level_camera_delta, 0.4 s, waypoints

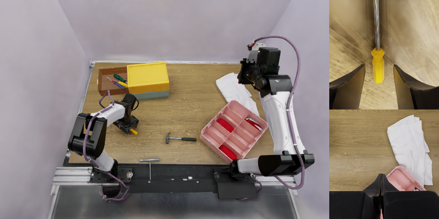R 338 620 525, -3 58 81, 100 0 4, 0. L -179 941 404, -12 98 13, 59 -3 80, 43. Camera 961, 1 87 49, 100 -1 0

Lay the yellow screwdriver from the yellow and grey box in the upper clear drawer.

R500500500500500500500 L500506500499500502499
